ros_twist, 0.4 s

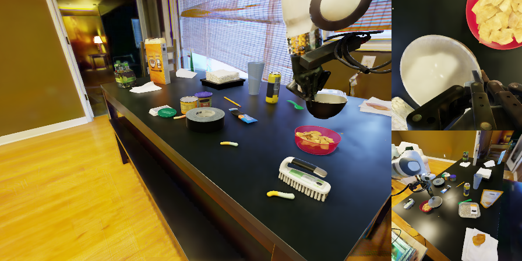R 404 -128 115, -18 -26 -95, 48 82 -31, 4. Camera 169 512 327, 71 -53 -45, -62 -78 -6

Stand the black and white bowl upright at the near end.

twist: {linear: {x: -0.081, y: -0.054, z: -0.065}, angular: {x: 0.00, y: 0.00, z: -0.38}}
gripper: {position: 0.000}
